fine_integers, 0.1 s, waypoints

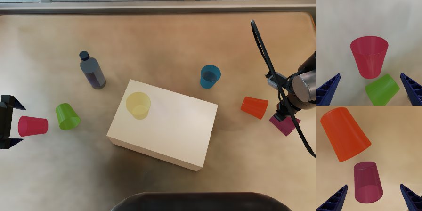R 432 -453 120, 19 -16 -97, 61 -75 25, 88. L 389 478 103, 20 -4 -98, 98 0 21, 103. Camera 147 3 850, 38 -1 -93, -2 -100 0
43201,-45257,11951,27482,9809,1907,8771,38930,47757,10322,21033,20878,1776,10340

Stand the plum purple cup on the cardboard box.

41239,-47315,11771,28446,10344,1813,8806,38870,47815,10355,21057,20864,1808,10340
